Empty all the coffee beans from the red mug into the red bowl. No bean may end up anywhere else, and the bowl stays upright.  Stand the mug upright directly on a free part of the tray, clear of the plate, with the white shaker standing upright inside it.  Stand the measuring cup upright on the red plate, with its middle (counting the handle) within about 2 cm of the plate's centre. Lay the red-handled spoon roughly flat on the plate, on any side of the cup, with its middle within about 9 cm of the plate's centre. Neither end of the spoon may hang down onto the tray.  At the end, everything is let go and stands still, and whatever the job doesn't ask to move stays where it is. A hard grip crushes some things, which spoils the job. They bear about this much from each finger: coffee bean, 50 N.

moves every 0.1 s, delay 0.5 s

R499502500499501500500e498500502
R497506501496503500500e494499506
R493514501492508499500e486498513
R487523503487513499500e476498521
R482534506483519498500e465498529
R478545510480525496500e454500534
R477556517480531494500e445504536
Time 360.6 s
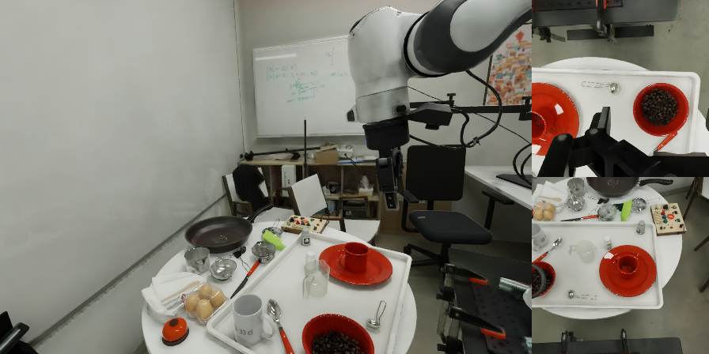C515 R563552369520598495446507416090e664452358

R477567525482535492500e437508535
R480576535485539490500e432513532
R486583547490543489500e429518527
R494587560495545487500e428523520
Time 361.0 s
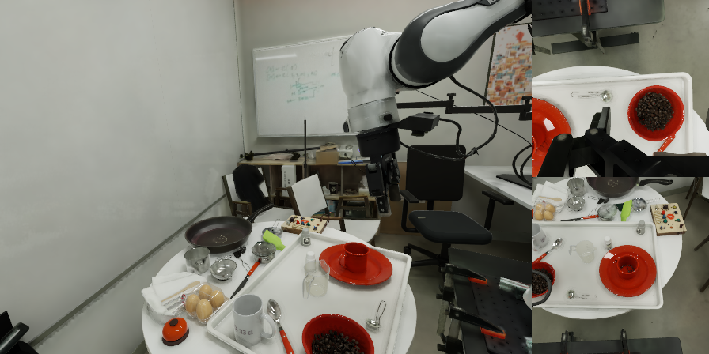C515 R560559371518596478434496425090e657452363

R503588574501546486500e428528513
R513584588508546486500e430531504
R521575600514545486500e433534496
R529562610520543487500e437535489
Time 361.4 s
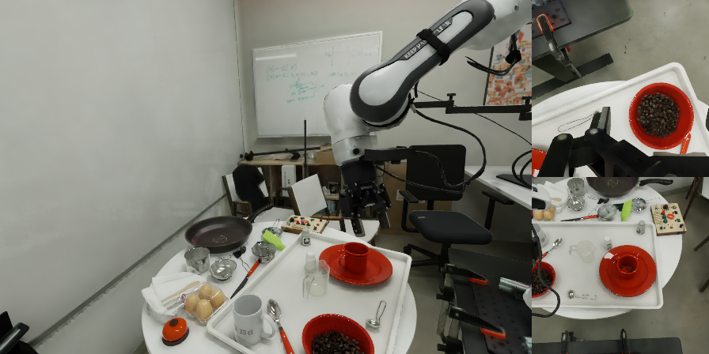C515 R556579381513589455411490455090e641455373

R533545615524539488500e442536484
R534527615526535489500e448536479
R533511610527531491500e454534477
R529497601527527493500e460532476
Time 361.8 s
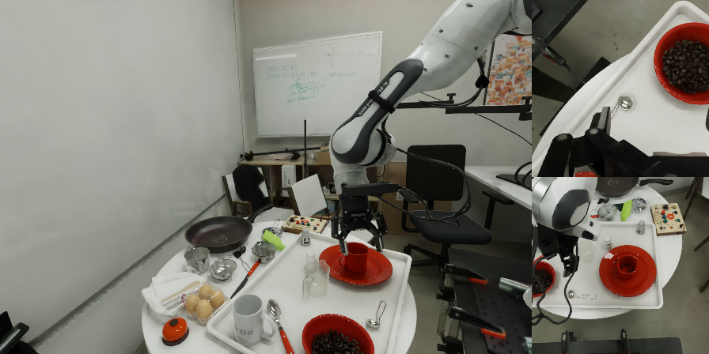C515 R562604405502589454400503500090e623462377

R524489587524522495500e467529476
R517485568520516496500e473525478
R509488547515511497500e480519483
R503492528510507498500e486514488
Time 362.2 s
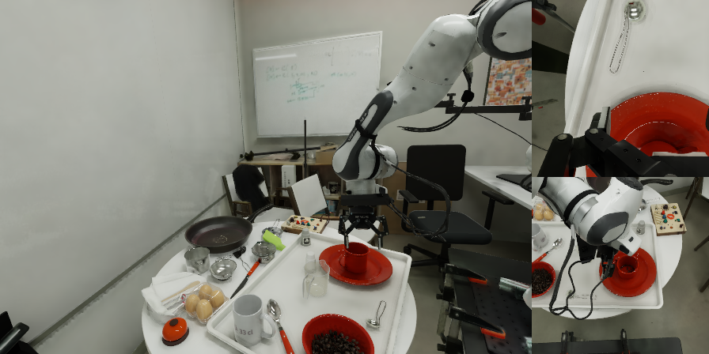C515 R575615438498597475408508539090e610470374

R499496515506504498500
R497498509504503499500
R496498507503502500500
R496498507
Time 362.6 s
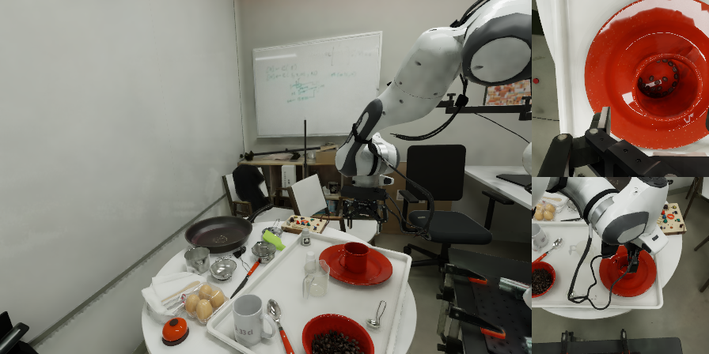C515 R583612459499600495417502556090e603475370

R497498506
R497498505
R498499503
hold
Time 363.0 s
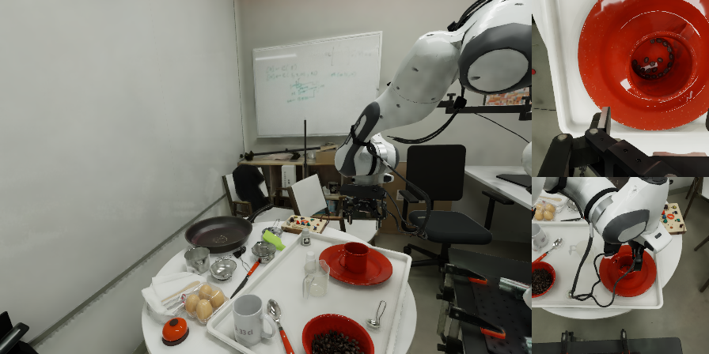C515 R583611461500600498418501558090e601478368

hold
hold
hold
hold
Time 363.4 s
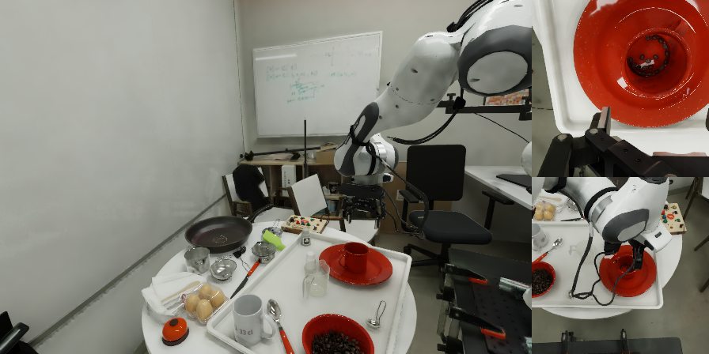C515 R583611463500600500419500559090e600478368

hold
R502502502496500502500
R503504505492500505500
R505507510485500510500
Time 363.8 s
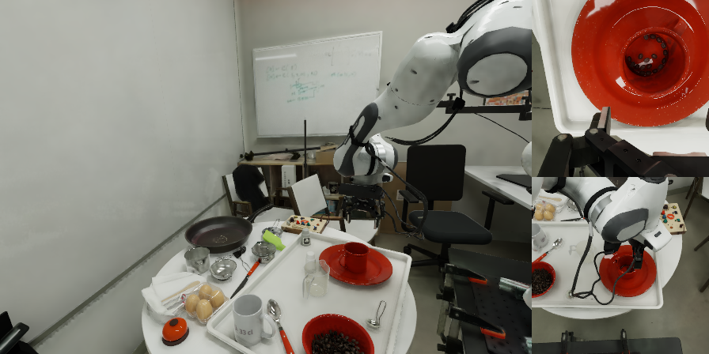C515 R582611463500600500419500559090e600479369

R506511513479499515500
R506512516474498519500
R505512518472498522500
R503512518471498523500
R501514518471498523500
R499517516471497522500
R499520515472497521500
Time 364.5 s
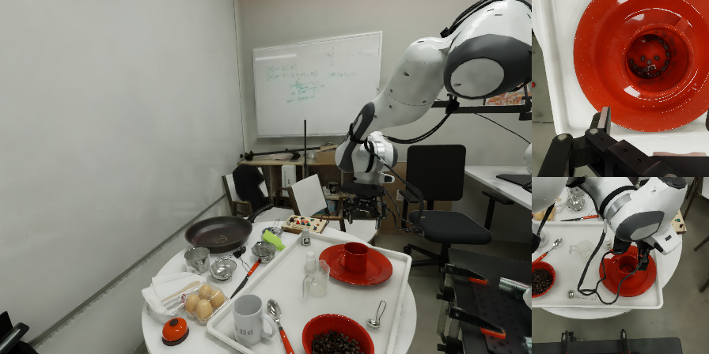C515 R586614466491599486421501561090e601480380

R498523513472496521500
R498525512472496521500
R498524510473496521500
R498523510474497520500
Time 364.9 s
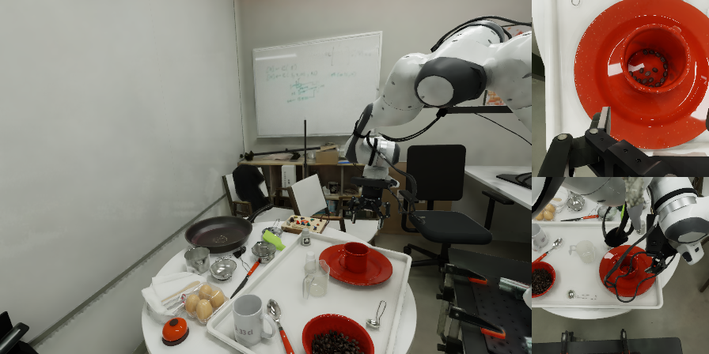C515 R589616471469586460421500562090e605486402

R496521506477497518500
R494518502480497516500
R487515493486496512500
R481511485490496508500
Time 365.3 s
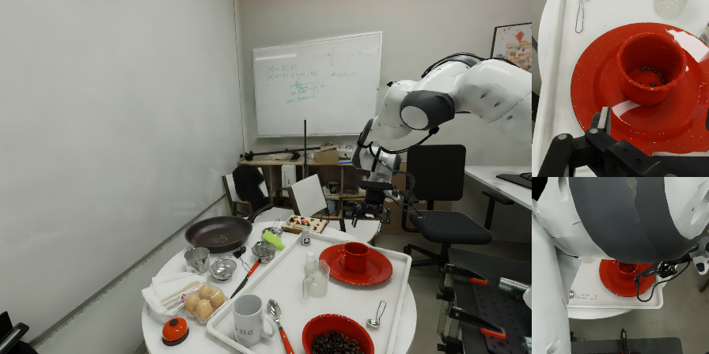C515 R590623473454565440421501561090e611502422

R479506482494497505500
R479501482497497504500
R486496489498498503500
R492494495
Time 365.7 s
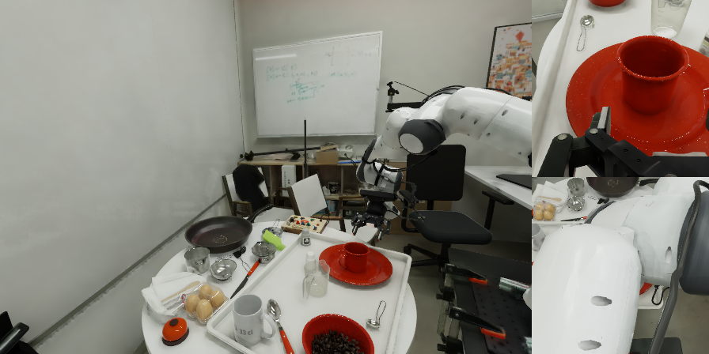C515 R590631473445544429421501562090e618517434

R497493499
R499493501
R499493501
R500493501
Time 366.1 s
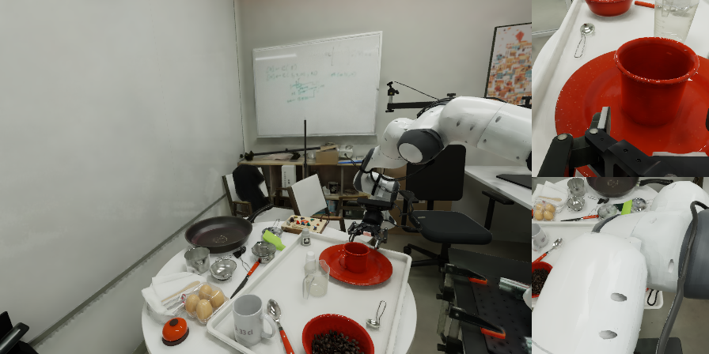C515 R584634467446539425419501559090e618523436

R500493501
R500493501
R499493501
R498494500
R498495500
R498497500
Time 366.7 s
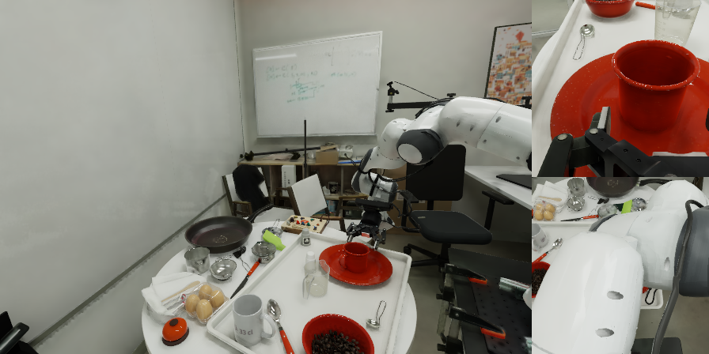C515 R584634467446539425419501559090e618523435

hold
hold
hold
R502501499
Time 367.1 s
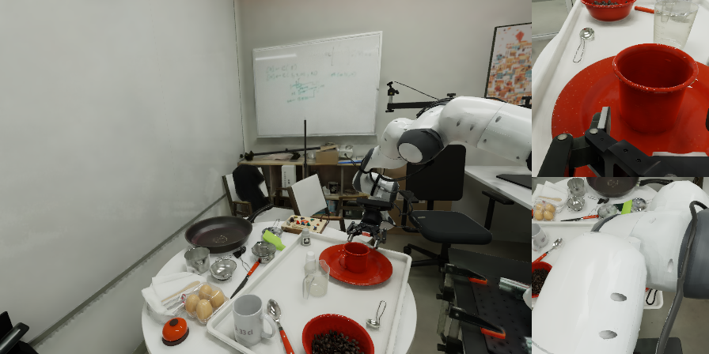C515 R583633467445537425420500559090e618523436

R502501499
R502501499
R502501499
R502501499
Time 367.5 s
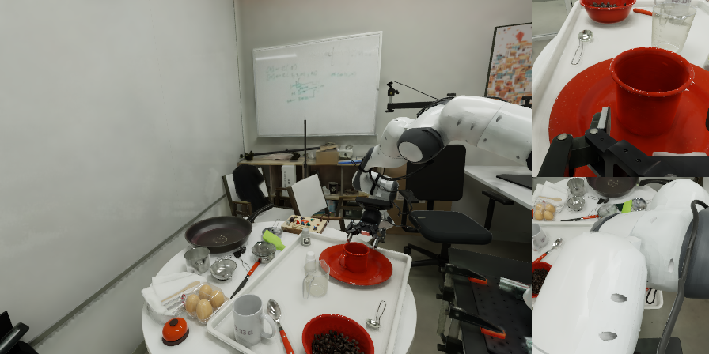C515 R583632467445537425419500559090e618522435

R502501499
R502501499
R496504491
R489507483
R483510475
R479511471
R479511474
R480509480503502499500
R484506486504503500500
R486505491504503500500
R490503496504503501500
R493502499503503501500
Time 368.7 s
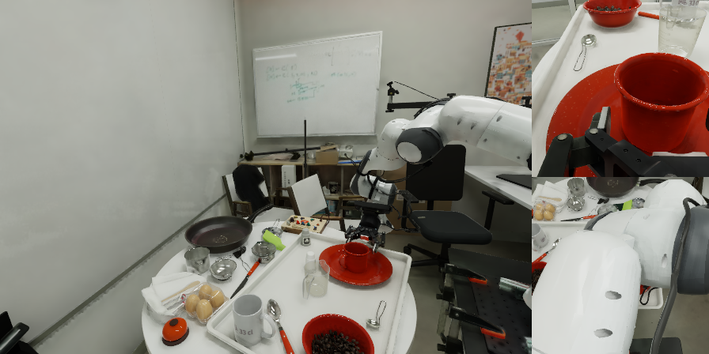C515 R579635459447535423418502557090e615522434

R494502501503504500500
R495502502503504500500
R495503502503503500500
R494503503503503500500
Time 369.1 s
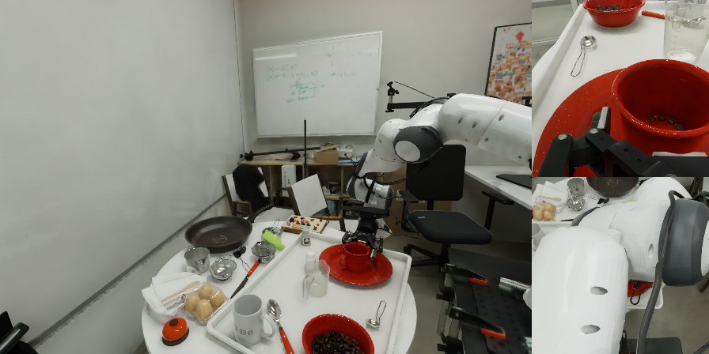C515 R576636455448536423418502557090e612521431

R495502502503502500460
R496501500502501500460
R498501499501501500460
R499501499501500500460
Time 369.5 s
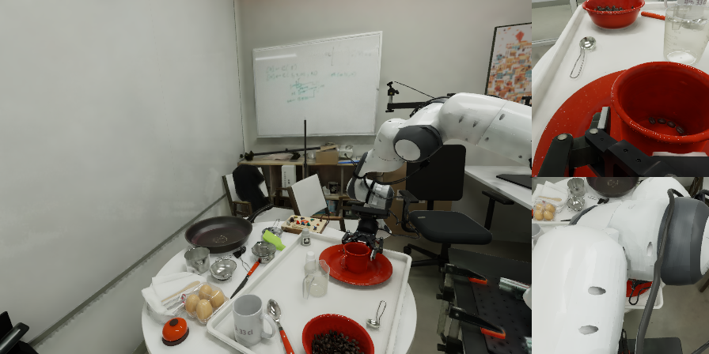C515 R576636455447536423418502558090e612520431

R500501500500500500460
R500501501500500500460
R500494500502501497490
R500488500505502494490
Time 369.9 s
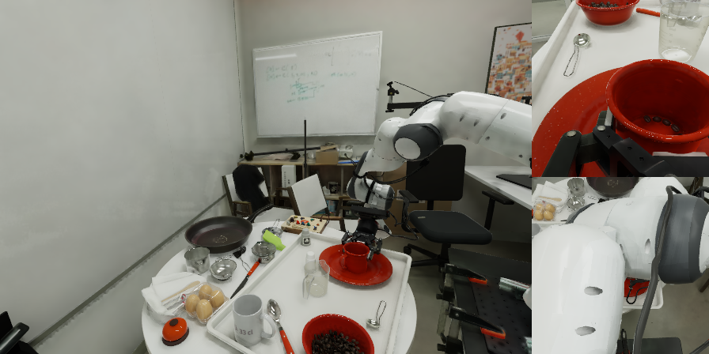C515 R574637455445537425419501559081e612519430

R499477497509505489490
R499466494512507484490
R496457485514509480490
R493453477516510479490
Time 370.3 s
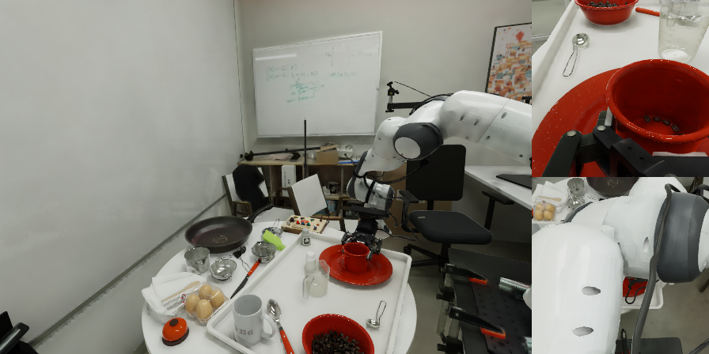C515 R574637455445538425420500559081e611517429

R491456465516511479490
R490462456516511479490
R490469449515512480490
R490474446514512481490
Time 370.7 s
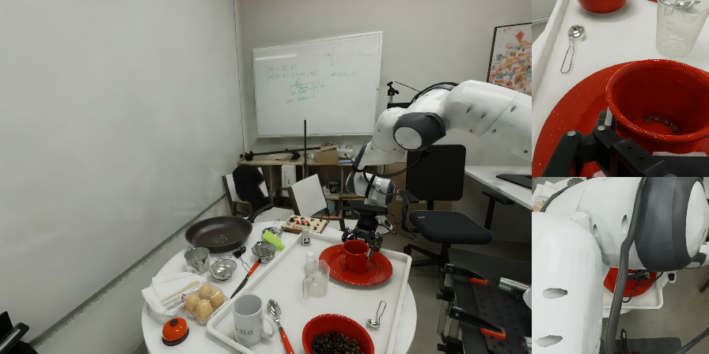C515 R574633455448553433422503563081e607506420

R490477446514512482490
R489478447514511483490
R488479449514511483490
R487479450514511484490
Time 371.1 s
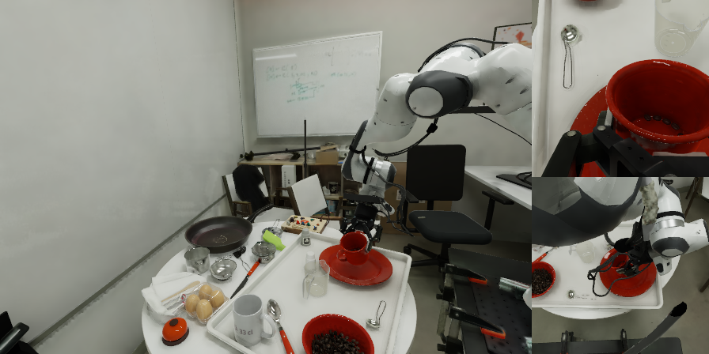C515 R570624446458575449429507570081e604486400

R487481451514510483490
R486482452514509483490
R484484452514509484490
R482486452514509484490
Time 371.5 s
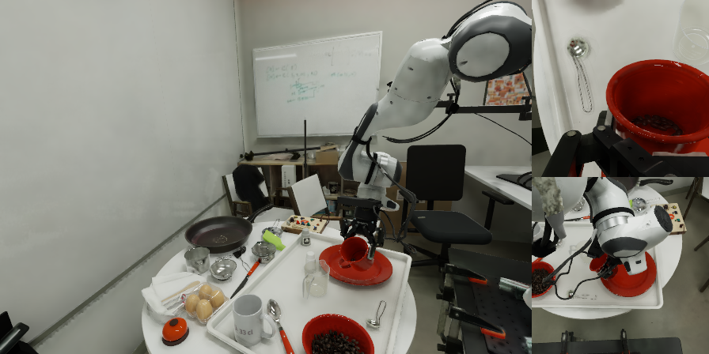C515 R566621429470589466438509578081e608473379

R481489450514509485490
R479492449514508485490
R478494450513507487490
R478498453513507488490
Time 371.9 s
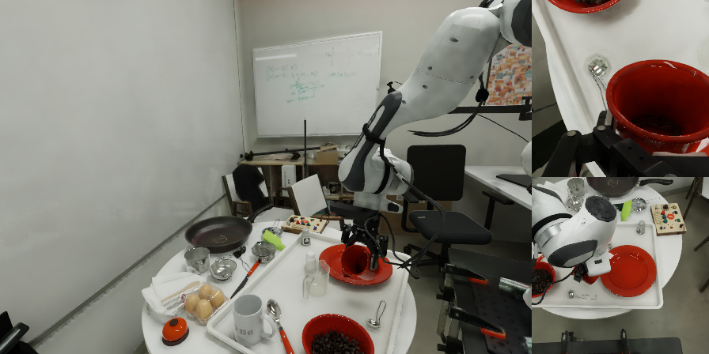C515 R563618413486597482447508584081e615466363

R479500461512506489490
R478500467510505490490
R478499478508504492490
R479498486507503493490
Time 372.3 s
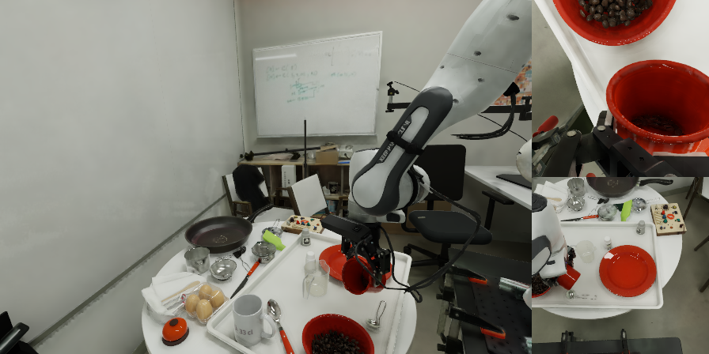C515 R558616393500600494454506588081e619465350

R483497496505502495490
R486495503504501496490
R488494506502501497490
R489494507502501497490
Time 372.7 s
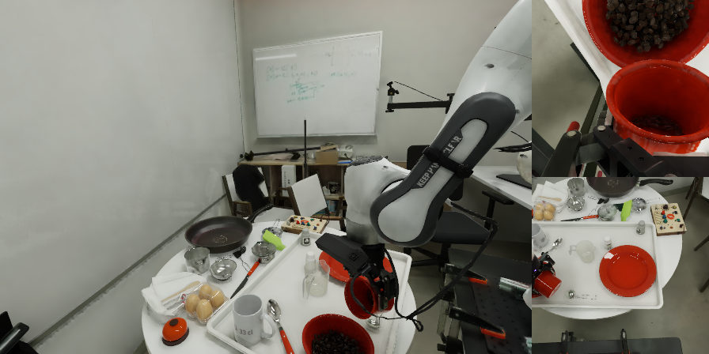C515 R555617378508600502458502591081e620468338

R489493505
R488494504
R490495503
R493497502
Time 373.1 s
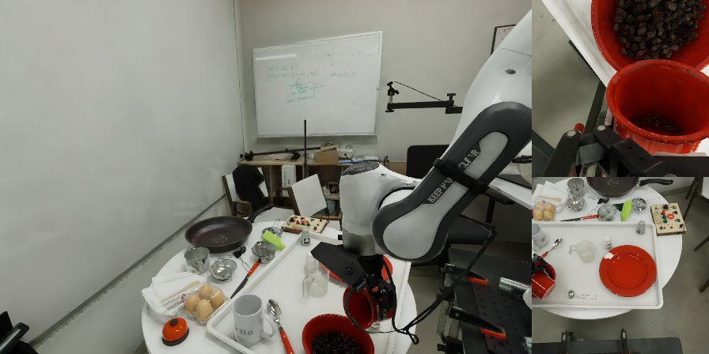C515 R554618376511599505459500591081e620471333

R498500502
hold
R502501500
hold
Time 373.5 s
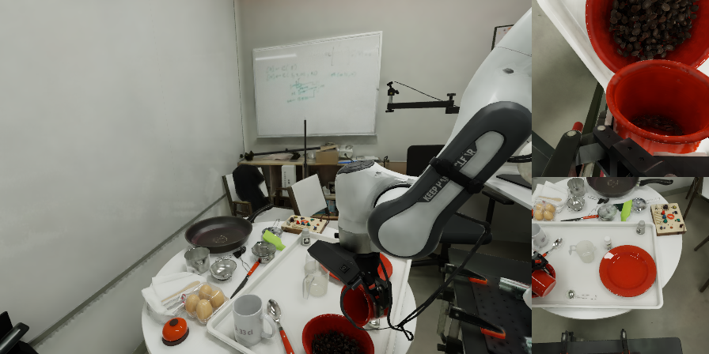C515 R552617377512599505460500592081e619472332

R501499498
R501499498
R501499498
hold
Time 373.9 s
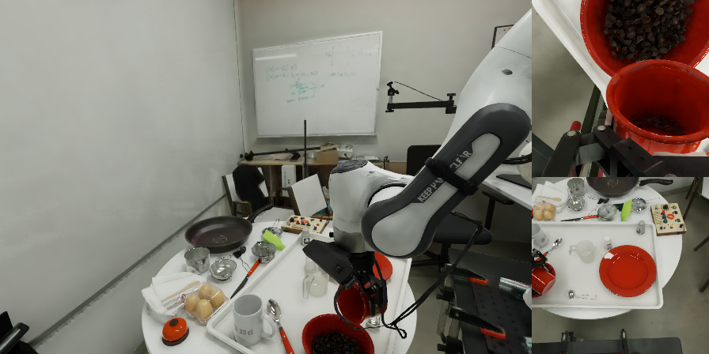C515 R551617378513599507460499592081e618473331

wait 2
R500501499501500496490
R498503498503500491490
R495506498507500484490
R490509501511500479490
R487511504513500477490
R486514506514499477490
R486516505513499479490
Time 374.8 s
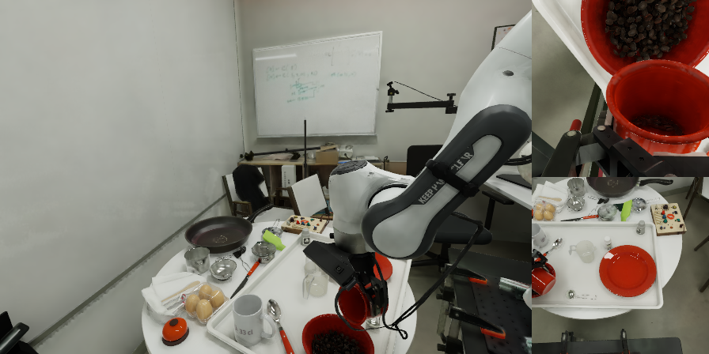C515 R552617376517598506460501592081e617474330

R488517505511499480490
R488516503510499481490
R488515502509499481490
R488514501508499482490
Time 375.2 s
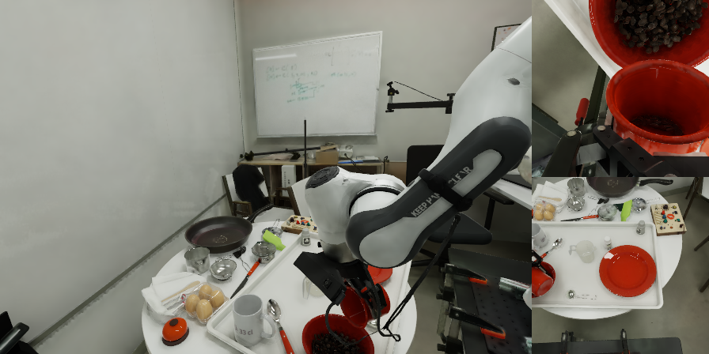C515 R551616375536592514460502592081e613482325

R488514500508500482490
R488515499508500481490
R487516498507499481490
R488517498506499483490
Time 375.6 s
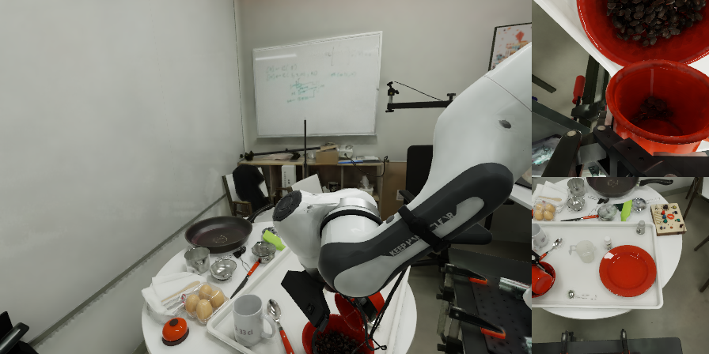C515 R549617375552582523460500592081e605494321

R489518498505499484490
R491516498503499489490
R493515499501499493490
R495513498500499496490
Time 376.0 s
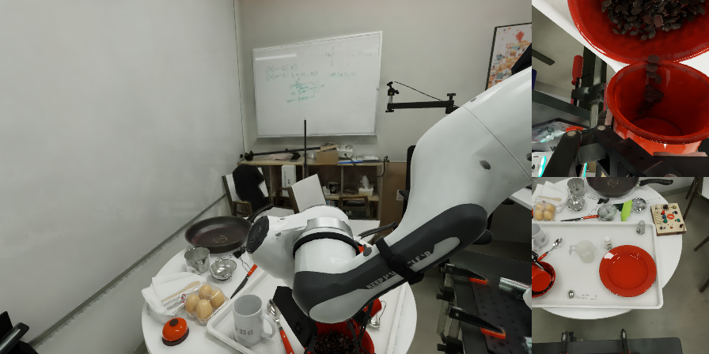C515 R547617375566570529461499592081e598505322

R498511497498500497490
R499510497498500497490
R500510497498500497490
R500510498498500498490
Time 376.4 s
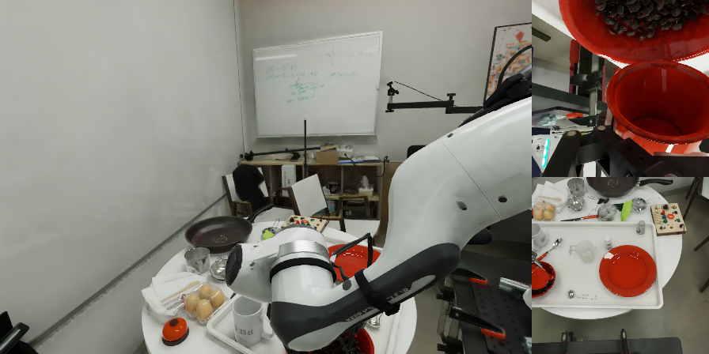C515 R545619375573560533460498592081e593514324

R500508500
R500505500
hold
hold
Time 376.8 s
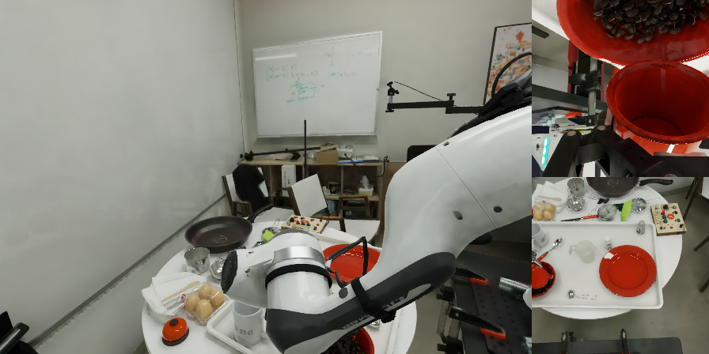C515 R544619374573559533460498592081e592516325

R500499498
hold
hold
hold
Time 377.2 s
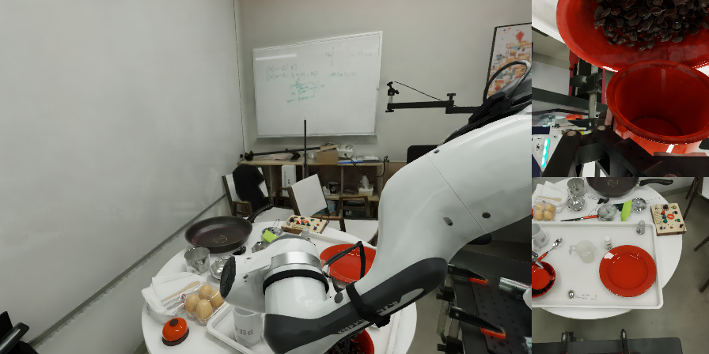C515 R544622375574558533460500592081e591518326

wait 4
R503497500497500504490
R504495501495500509490
R507492504492500517490
R510488505488500524490
R515485505485501529490
R519483505482501532490
R523484506480501534490
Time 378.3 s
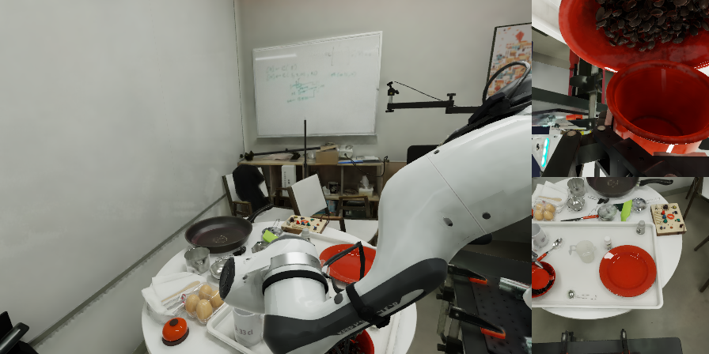C515 R544622375573559533459500591081e592515325

R525485508479501534490
R526487510479501534490
R525489511478501534490
R522490513478500534490
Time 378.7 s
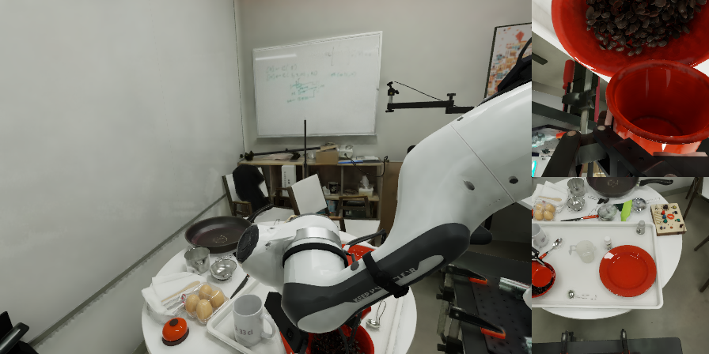C515 R543619378556578528457498590081e599502323

R520490515479500534490
R517489515481500530490
R513490515482500527490
R509490514484499525490
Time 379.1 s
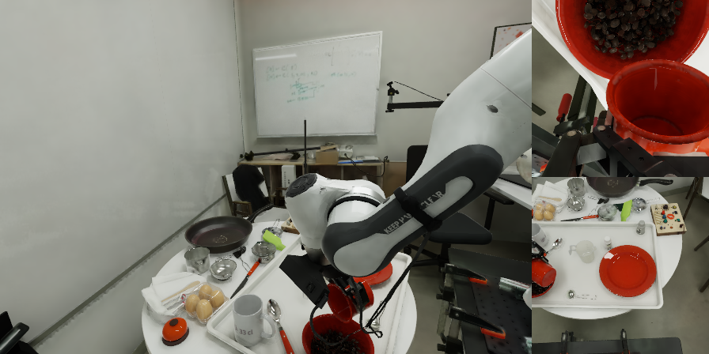C515 R546616382527595513456500590081e610483327

R505490516487499524490
R505491519489500523490
R506492520490500521490
R508493523490500522490
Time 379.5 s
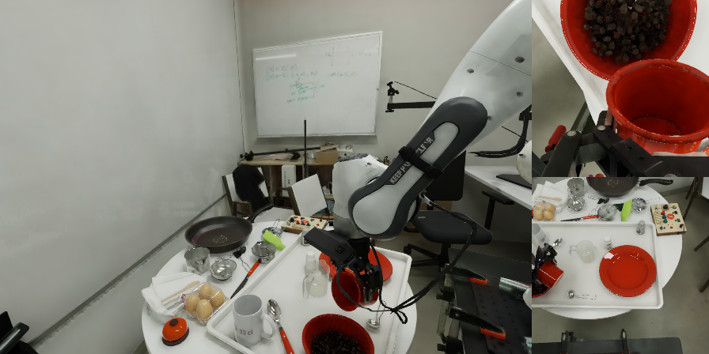C515 R551616387499600495453504588081e617469341

R509495523489499522490
R510495525487499524490
R510496527486499526490
R511497530486500527490
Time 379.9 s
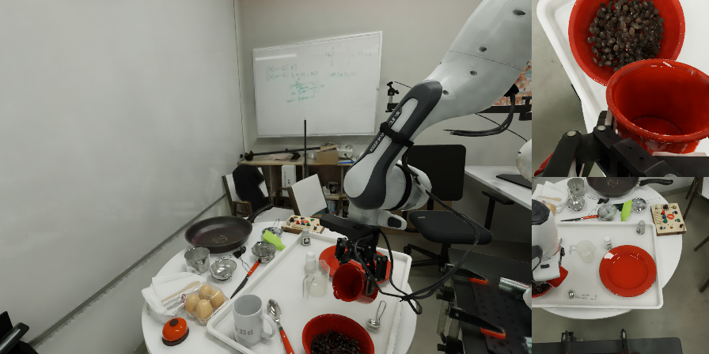C515 R551615391477595480450506587081e619464356

R512500533486500527490
R513506534487500526490
R513513534487500524490
R511523532488500521490
